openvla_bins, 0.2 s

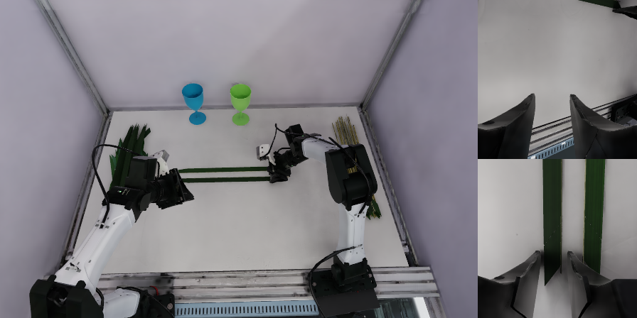R 123 64 1110, -68 43 60, -2 -83 56, 28. L -166 118 889, 41 -2 91, 86 -33 -40, 36. Camera 985, -1 -55 -84

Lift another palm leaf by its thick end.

128 128 128 128 128 128 59 128 128 128 128 128 128 101
